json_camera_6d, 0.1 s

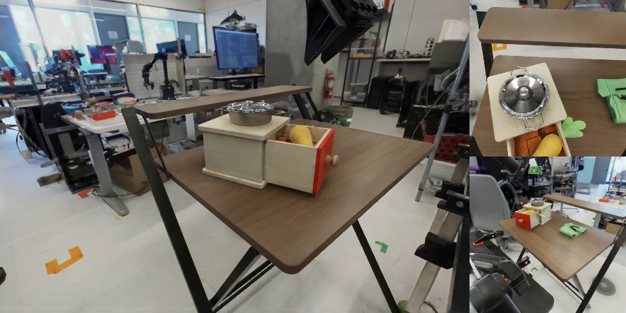R 143 -167 383, -47 38 80, 76 -30 58, 48. Camera 234, -3 -92 -39
{"arm": {"position": [0.143, -0.167, 0.383], "rotation": [-0.458, -0.876, 0.149, 0.756, -0.297, 0.583], "gripper": 0.048}}

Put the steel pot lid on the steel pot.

{"arm": {"position": [0.165, -0.169, 0.361], "rotation": [-0.485, -0.855, 0.182, 0.739, -0.289, 0.609], "gripper": 0.049}}
